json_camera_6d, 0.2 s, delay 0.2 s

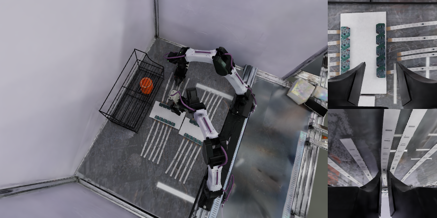R 102 -181 1247, -2 51 86, 94 30 -16, 8. L 65 -17 1128, -70 -7 71, 39 -87 29, 58. Camera 1142, 1 -31 -95
{"right": {"position": [0.102, -0.181, 1.247], "rotation": [0.339, -0.805, 0.487, 0.940, 0.299, -0.161], "gripper": 0.008}, "left": {"position": [0.065, -0.017, 1.128], "rotation": [-0.598, -0.481, -0.642, 0.387, -0.874, 0.294], "gripper": 0.058}}

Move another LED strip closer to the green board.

{"right": {"position": [0.091, -0.178, 1.218], "rotation": [0.328, -0.788, 0.521, 0.941, 0.319, -0.110], "gripper": 0.000}, "left": {"position": [0.065, -0.017, 1.128], "rotation": [-0.598, -0.481, -0.641, 0.387, -0.874, 0.294], "gripper": 0.060}}
